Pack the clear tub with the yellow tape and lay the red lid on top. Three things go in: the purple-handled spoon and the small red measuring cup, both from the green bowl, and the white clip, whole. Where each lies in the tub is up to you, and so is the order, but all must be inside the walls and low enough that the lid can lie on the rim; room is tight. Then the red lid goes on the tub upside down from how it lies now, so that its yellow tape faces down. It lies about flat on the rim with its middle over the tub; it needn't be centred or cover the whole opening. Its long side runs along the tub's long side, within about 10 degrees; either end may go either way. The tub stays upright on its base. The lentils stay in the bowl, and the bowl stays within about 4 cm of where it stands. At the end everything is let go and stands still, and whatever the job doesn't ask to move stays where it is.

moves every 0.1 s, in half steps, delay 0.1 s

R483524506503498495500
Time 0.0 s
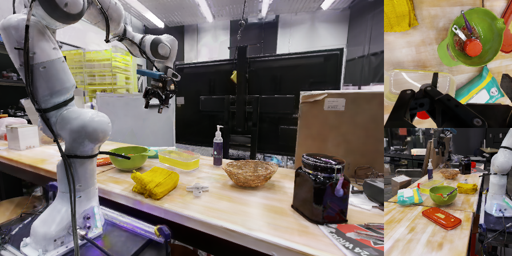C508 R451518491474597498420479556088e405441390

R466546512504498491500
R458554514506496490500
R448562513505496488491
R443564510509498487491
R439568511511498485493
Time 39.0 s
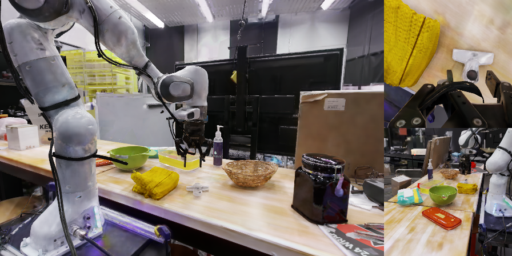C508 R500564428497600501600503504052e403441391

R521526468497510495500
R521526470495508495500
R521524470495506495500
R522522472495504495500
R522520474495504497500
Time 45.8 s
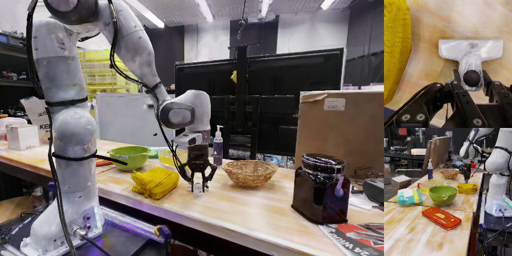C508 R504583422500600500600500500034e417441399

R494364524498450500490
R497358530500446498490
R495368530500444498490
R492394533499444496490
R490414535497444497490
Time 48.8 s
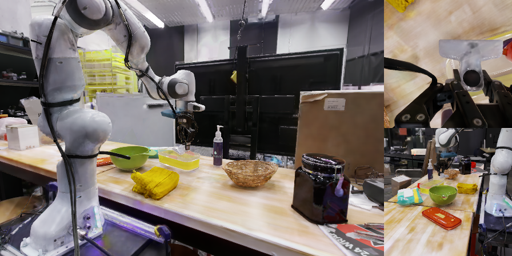C508 R491560485500600501445499583034e419441406

R505520563498448499490
R510544547498462499490
R514558532500476498490
R517558520500488498490
R517542512500494498490
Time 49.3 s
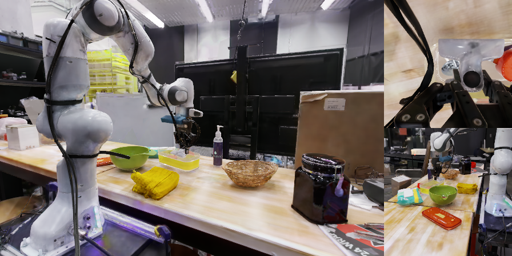C508 R490570492499600500427499568034e422442416

R514534507
R512528505
R510524506
R507520504
R507516504
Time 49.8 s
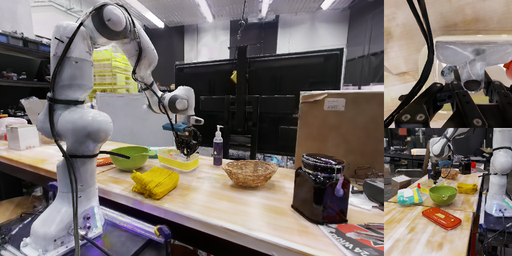C508 R491578493499600499426500567034e424444423

R505510505
R506504507
R506500507
R504496507
R504498507
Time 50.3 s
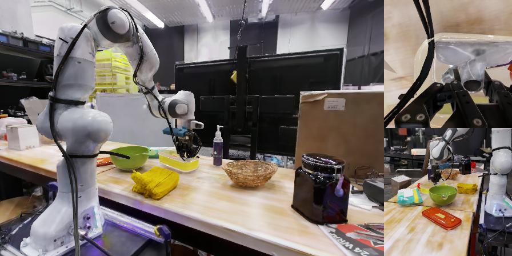C508 R491581493499600499426500567034e426445426

R503498505502500500514
R503498505502500500509
R503496505502500500509
R503494505
R506488507
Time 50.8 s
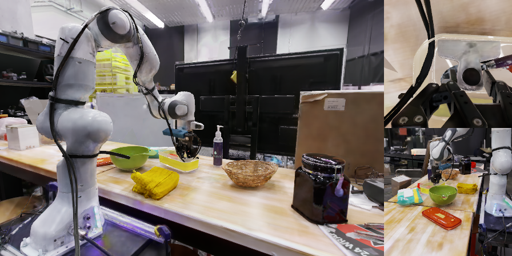C508 R491583492499600499426500567042e426445426

R506484507
R506484507
R505484505
R505486503
R500488500
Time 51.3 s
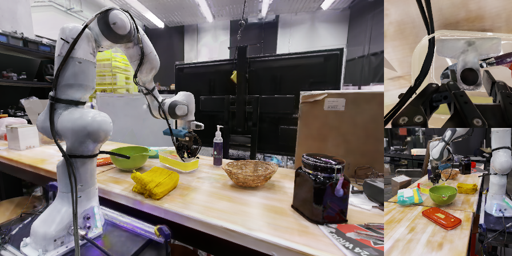C508 R492582494500600500426500567042e426445426

R498492499
R495496497
R495500495
R495502495
R494502493
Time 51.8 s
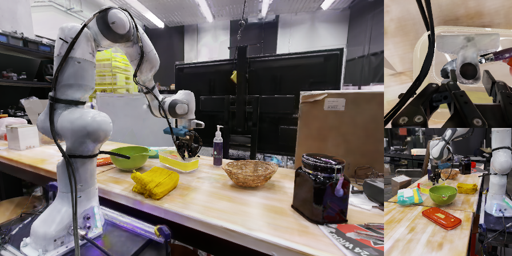C508 R492581494500600501426500567042e426445425

R497502495
R497502497
hold
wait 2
R500466498
R500434500
